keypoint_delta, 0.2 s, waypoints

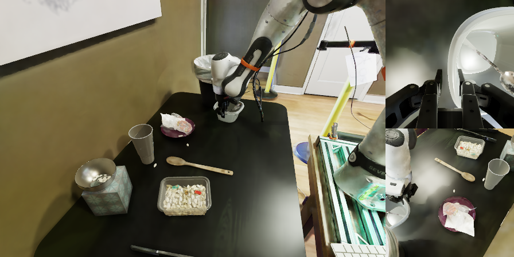R 155 568 878, 14 97 19, 54 -23 81, 26. Camera 641, -2 60 80, 100 4 0

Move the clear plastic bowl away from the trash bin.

R497507510513493526484505484
